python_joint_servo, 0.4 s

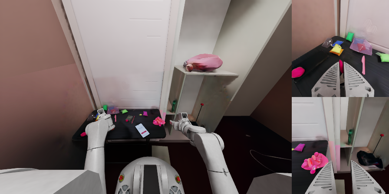R joints -86 1 -2 -135 0 -64 -2, 411 -217 78, 82 0 -58, 0 -100 0, 59. L joints 74 -9 -11 -123 -20 60 43, 414 411 69, 62 48 -62, 62 -79 1, 12. Base. Camera -123 28 633, 87 1 -50, 1 -100 0
right.servo_j([-1.508, 0.018, -0.032, -2.358, -0.006, -1.116, -0.032])
right.gripper.move(0.059)
left.servo_j([1.286, -0.153, -0.195, -2.146, -0.352, 1.045, 0.748])
left.gripper.move(0.012)
base.move(0.000, 0.000, 0.000)

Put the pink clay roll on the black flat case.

right.gripper.move(0.060)
left.servo_j([1.369, 0.022, -0.413, -2.203, -0.460, 1.120, 0.530])
left.gripper.move(0.000)
